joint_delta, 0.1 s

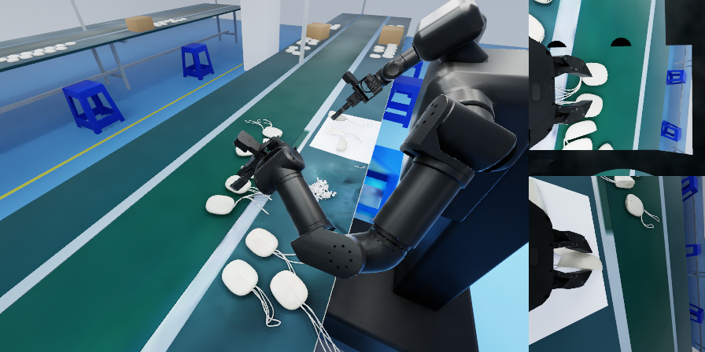R joints -48 -109 88 -126 -104 6 -24, 352 -498 71, 54 -10 -83, -19 -98 -1, 46. L joints -24 43 -27 -114 99 42 74, 531 213 104, 62 8 -78, 17 -99 3, 61. Camera 154 727 696, 34 -66 -67, -89 -46 0

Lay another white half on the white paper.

R515507533542523470537454 L521471478473458472509498
